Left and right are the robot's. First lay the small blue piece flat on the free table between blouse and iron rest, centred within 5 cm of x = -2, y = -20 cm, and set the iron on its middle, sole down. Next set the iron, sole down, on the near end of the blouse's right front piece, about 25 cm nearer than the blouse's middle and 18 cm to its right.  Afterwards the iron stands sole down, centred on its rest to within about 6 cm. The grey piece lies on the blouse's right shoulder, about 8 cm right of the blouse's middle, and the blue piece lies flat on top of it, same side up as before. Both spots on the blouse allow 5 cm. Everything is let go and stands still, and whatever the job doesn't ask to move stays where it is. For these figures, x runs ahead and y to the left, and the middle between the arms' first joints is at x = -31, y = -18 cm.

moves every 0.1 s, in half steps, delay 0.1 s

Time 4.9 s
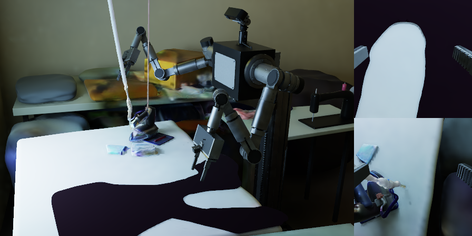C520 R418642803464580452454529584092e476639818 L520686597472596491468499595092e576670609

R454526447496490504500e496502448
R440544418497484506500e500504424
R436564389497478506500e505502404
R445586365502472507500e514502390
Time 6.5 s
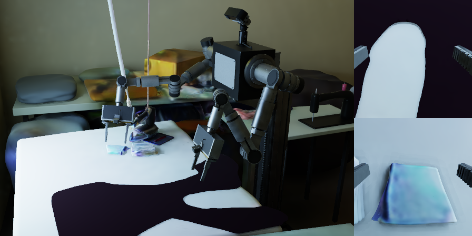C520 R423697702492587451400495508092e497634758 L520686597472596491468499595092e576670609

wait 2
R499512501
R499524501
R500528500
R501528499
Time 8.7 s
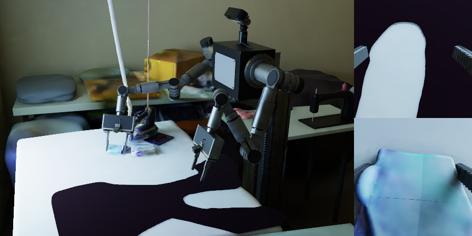C520 R423709703491587451401495510086e497639762 L520686597472596491468499595092e576670609

R501472499
R500472500
R500480500
R500480500
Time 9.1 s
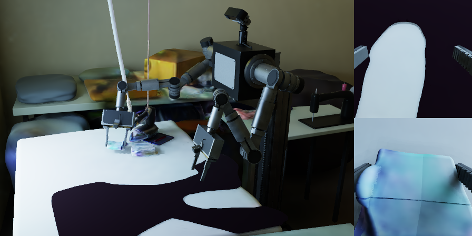C520 R423703703491587451401495510086e497638761 L520686597472596491468499595092e576670609

R500474500e496500504
R500472500e495500506
R499472501
R497472500
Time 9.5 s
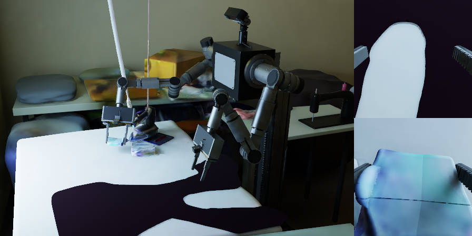C520 R423697703491587451401495509086e497637760 L520686597472596491468499595092e576670609

R500480500
R500492500
hold
hold
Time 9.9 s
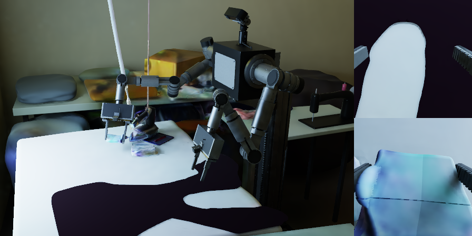C520 R423695703491587451401495510086e497636760 L520686597472596491468499595092e576670609

hold
R497500503500502500500e499502501
R493498513501508499500e503508503
R490496523503514500500e504514504
R487494529501518501500e510524507
R487488534501522501500e513530509
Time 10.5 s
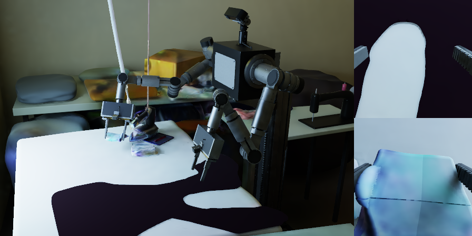C520 R421693706486587453402494519086e498639761 L520686597472596491468499595092e576670609

R490482534502524504500e516536512
R498476528502522507500e519542515
R513470515500520506500e522546518
R530468500499516507500e525546520
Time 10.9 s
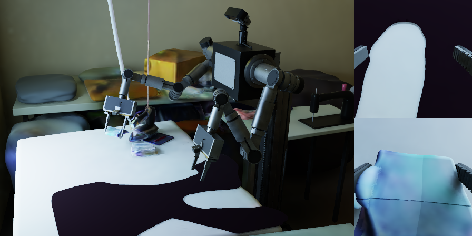C520 R421687712475586457407491536085e502648764 L520686597472596491468499595092e576670609

R549466485498510509500e529550521
R575470469496504507500e532552527
R597478459496498507500e534552528
R625490452496492504500e537552531
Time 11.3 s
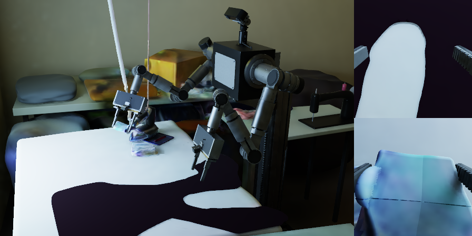C520 R436680706468583455409487540085e508658769 L520686597472596491468499595092e576670609

R647502450497486500500e537548531
R664514455500482497500e537542531
R673524463501478496500e534538531
R675530476503476494500e534534531
